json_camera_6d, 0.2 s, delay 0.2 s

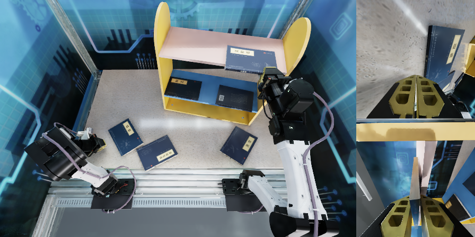R 314 -170 597, -1 -85 53, 0 53 85, 10. L -386 141 866, 46 13 88, 68 -68 -26, 0. Camera 849, -1 -50 -86
{"right": {"position": [0.314, -0.170, 0.597], "rotation": [1.000, -0.014, 0.005, 0.004, 0.534, 0.845], "gripper": 0.010}, "left": {"position": [-0.386, 0.141, 0.866], "rotation": [-0.563, -0.722, 0.402, 0.685, -0.680, -0.263], "gripper": 0.000}}

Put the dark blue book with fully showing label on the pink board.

{"right": {"position": [0.317, -0.164, 0.606], "rotation": [1.000, -0.007, -0.001, 0.004, 0.520, 0.854], "gripper": 0.000}, "left": {"position": [-0.377, 0.137, 0.858], "rotation": [-0.563, -0.711, 0.421, 0.648, -0.696, -0.308], "gripper": 0.000}}
